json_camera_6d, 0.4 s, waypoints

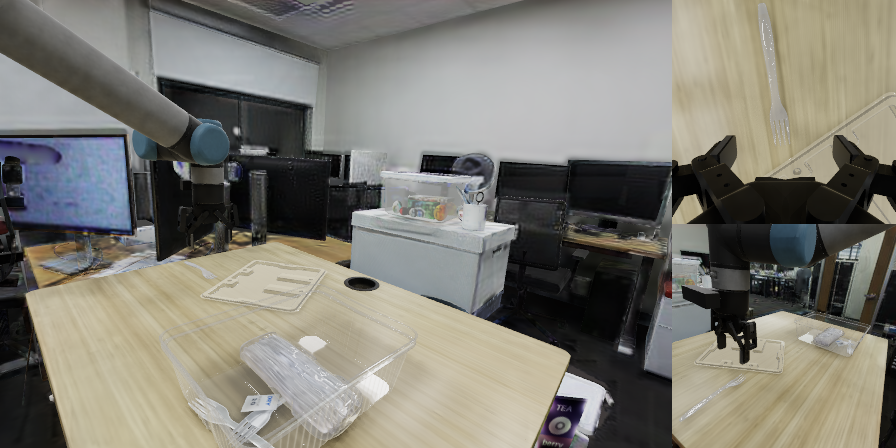R -324 49 846, -5 97 22, 77 -10 63, 85. Camera 340, 5 -97 -22
{"arm": {"position": [-0.324, 0.049, 0.846], "rotation": [-0.637, -0.202, 0.744, 0.769, -0.102, 0.631], "gripper": 0.085}}

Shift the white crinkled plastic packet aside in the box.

{"arm": {"position": [-0.257, 0.057, 0.798], "rotation": [-0.208, -0.227, 0.952, 0.977, 0.001, 0.214], "gripper": 0.085}}
